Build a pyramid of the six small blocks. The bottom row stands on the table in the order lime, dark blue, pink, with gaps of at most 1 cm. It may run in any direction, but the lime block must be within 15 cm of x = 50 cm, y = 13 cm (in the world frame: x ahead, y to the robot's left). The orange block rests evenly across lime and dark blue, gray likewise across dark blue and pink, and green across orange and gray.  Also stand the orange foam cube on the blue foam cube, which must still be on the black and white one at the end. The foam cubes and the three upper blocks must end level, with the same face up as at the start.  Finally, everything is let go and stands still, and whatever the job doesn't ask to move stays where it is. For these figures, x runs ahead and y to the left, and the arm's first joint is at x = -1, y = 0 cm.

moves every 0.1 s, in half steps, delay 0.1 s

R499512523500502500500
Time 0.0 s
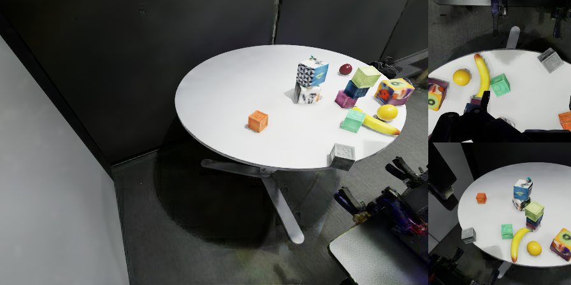C545 R627549352492599511411498454088e660478229

R500524544499504498500
R501546588496510498500
R501564622493514497500
R504578651489522495500
R505586670487526495500
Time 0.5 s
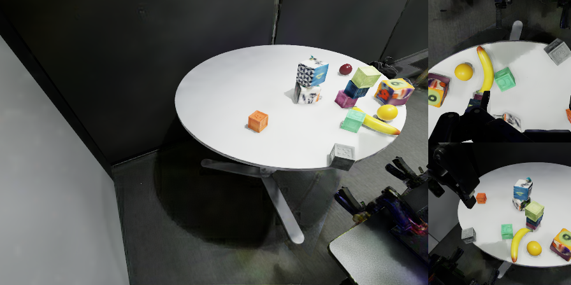C545 R627555362492599512410498457088e657471239

R502592680484528494500
R499596685484530494500
R495596687484530494500
R495598687485530493500
R497596683488528494500
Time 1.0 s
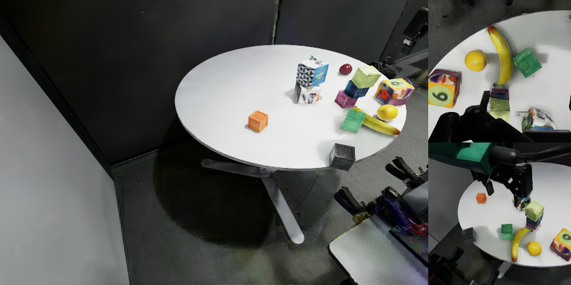C545 R628571391496600506404498473088e645459277

R497596679491526494500
R497584652494520495500
R498572629495516496500
R499552592498512497500
R500536566499508498500
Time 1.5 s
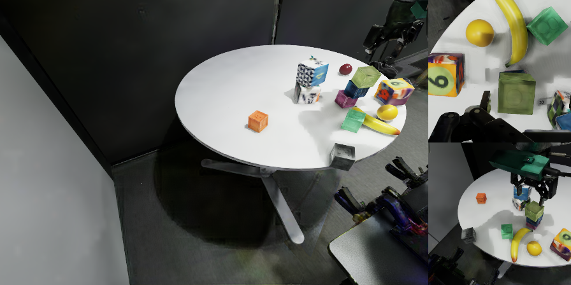C545 R627587416500600501401500484088e633465309

R503518542500506500500
R502504528
R503498518
R504496512
R503496508
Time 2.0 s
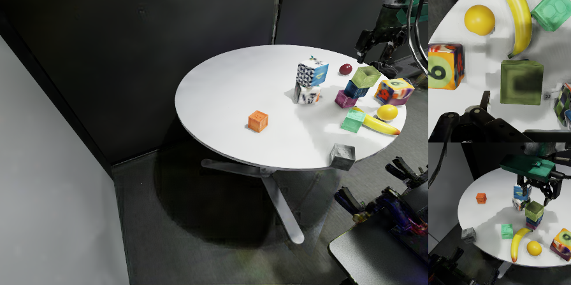C545 R627591422501600500401501486088e631469317

R503498508
R502498506
R502500503
hold
hold
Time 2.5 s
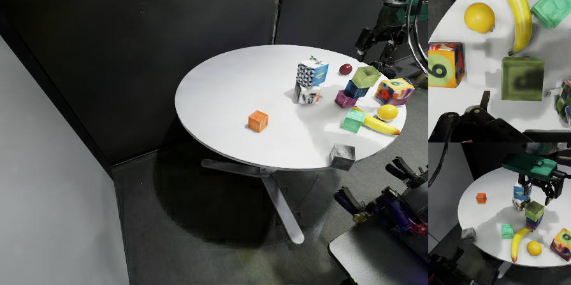C545 R627591423500600501401500487088e631469317

hold
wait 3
R503528498
R505558497
R505576497
R504586499
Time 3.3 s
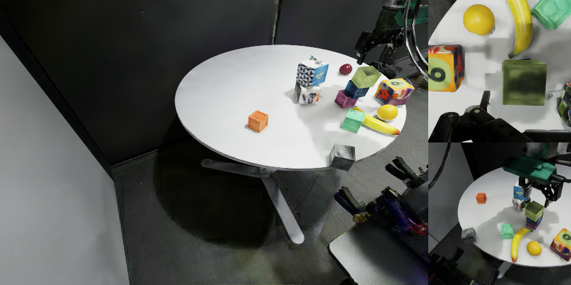C545 R628594422500600499401500488088e630470319

R503572500
R500554500504494499500
R497528500506494501500
R497512500504494502500
R496502498504494502500
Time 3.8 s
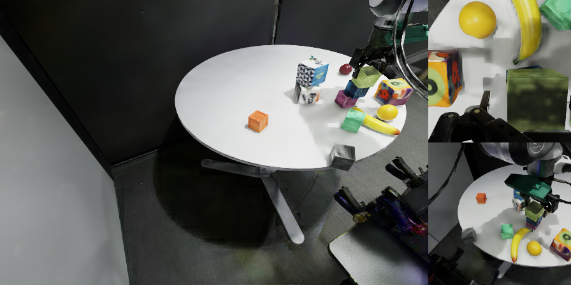C545 R629606422501600498401501490088e628475325

R497500500504494502500
R497500500504494502460
R497500500504494502460
R496500498504494502460
R498500494504496502460
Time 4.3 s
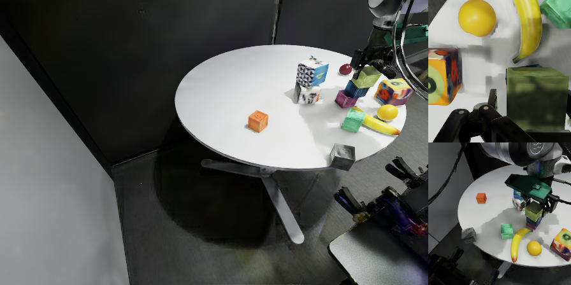C545 R628606423501600499401501489070e628475325

R498500494501498502460
R500498493501498502460
R500480493500500500460
R500462493500500500460
R481460484500500500460
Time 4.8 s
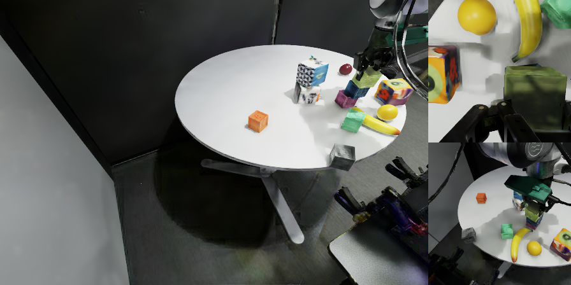C545 R628606423500600501401500487046e629474324

R465460471499500498460
R427480442496512498490
R396498419496526498490
R372516402495544496490
R361528397498558494490
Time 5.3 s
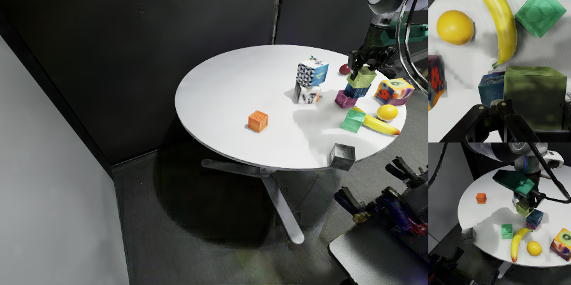C545 R617603416498600501400498493046e627471319

R363538396501568494490
R367544398501574494490
R372552402501574494490
R374556408501574494490
R381568418502564496490
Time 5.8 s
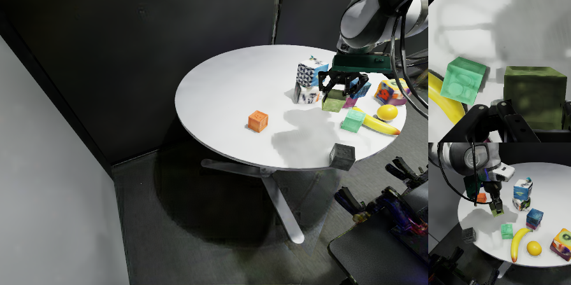C545 R589612396499600500405499533046e619470313

R384580426500554497490
R410586446500538497490
R434586466500524497490
R463572489500516497490
R480558502500512497490
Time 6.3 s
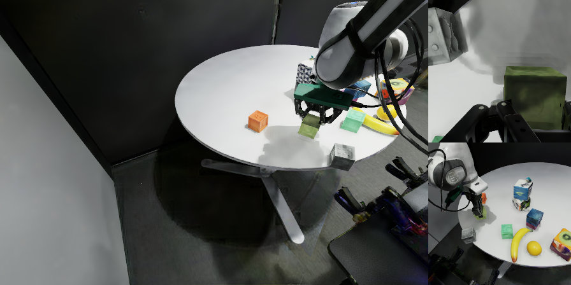C545 R571625381499600500416500554046e609474314

R488536514500508497490
R487520516500508497490
R486508518500506497490
R484504516500506497490
R486504515500506497490
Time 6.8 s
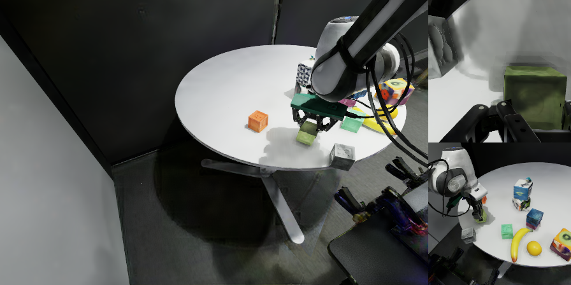C545 R571630380500600500417500555046e606477316

R488506514500506497490
R491508509
R496508505
R500504503
R504500502
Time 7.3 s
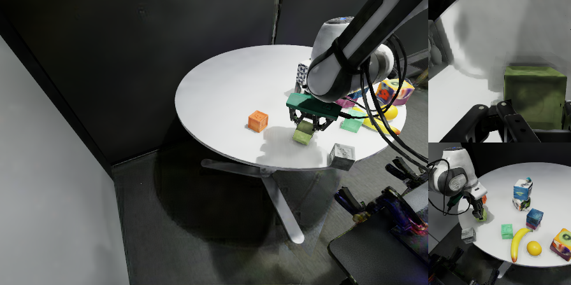C545 R568631382500600501418500557046e604478317

R506498501
R504496499
R503496498
R503496498
R500496497
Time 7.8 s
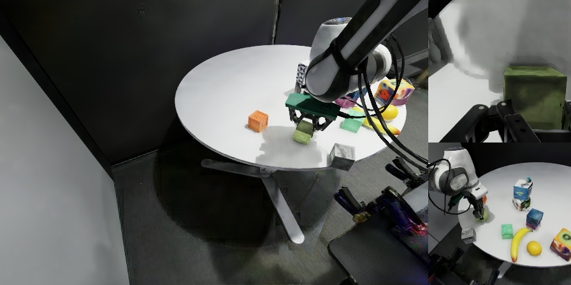C545 R569631382501600500418501558046e604478317

R500496497
R500496497
R500496497
R500496497
R500496497
R500496497
R500496497
R500498497
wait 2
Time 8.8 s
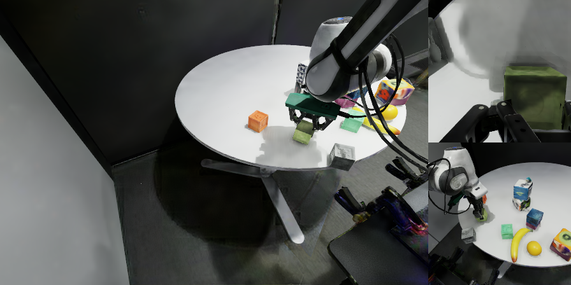C545 R569631382501600500418501557046e604478317

hold
R502500499
R502502503498502501490
R501506504
R501510504
R501512504
R501514504
R501514504500502503540
R501514504501502502540
R499514506501502502540
R497512507501502502534
R497494507501502502526
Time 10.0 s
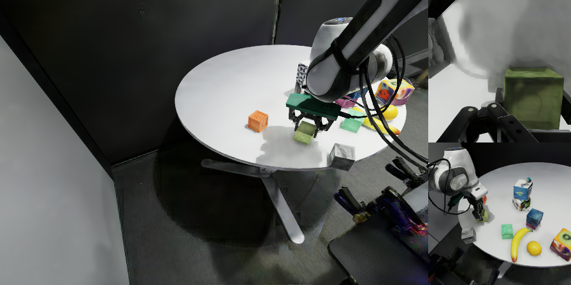C545 R569631382502600500418501558066e604478317

R497474507501502502517
R504452512501502502508
R514430517
R551416537498510501500
R584410556500520500500
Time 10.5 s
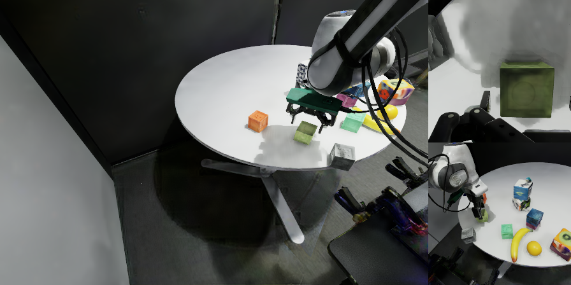C545 R570626384501600501419500559088e607476315

R616416574499534498500
R633424584499544498500
R638434588497550500500
R636440595497556500500
R631448598499558498500
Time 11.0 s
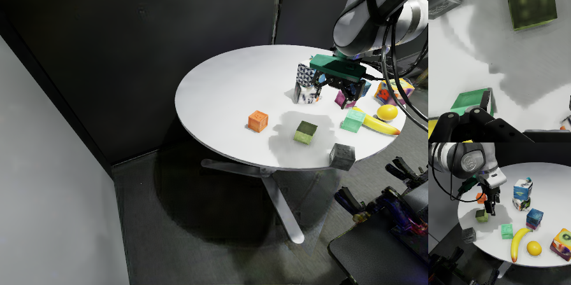C545 R592612399501600500437500577088e617471314

R626452602500558500500
R620462601498552501500
R616470602498548501500
R596484591497536500500
R577498581497526500500
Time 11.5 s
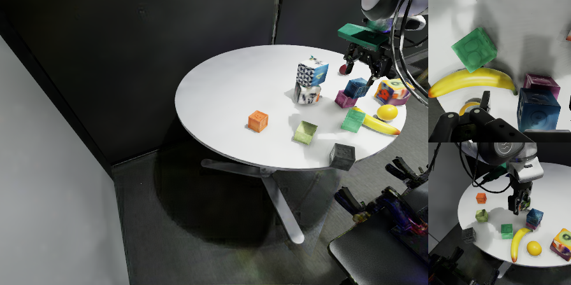C545 R619603415501600501467500594088e623471317

R546510561497514500500
R525518549497508500500
R507518534
R497514524
R494510519
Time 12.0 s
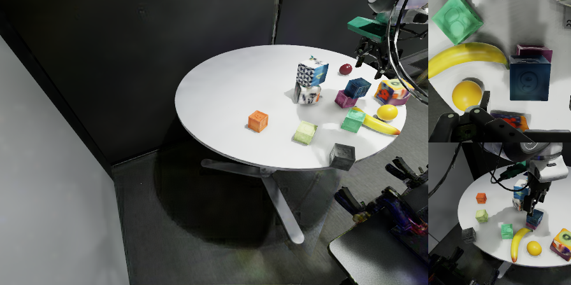C545 R629603423501600500476500597088e624474323

R494506516
R493504515
R495502513
R496504512
R499504508
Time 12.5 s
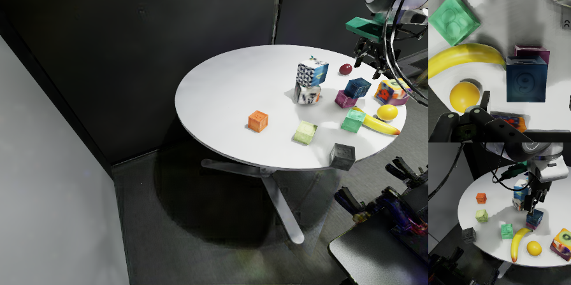C545 R628604424501600499476501597088e623475324

R501504504
hold
hold
hold
hold
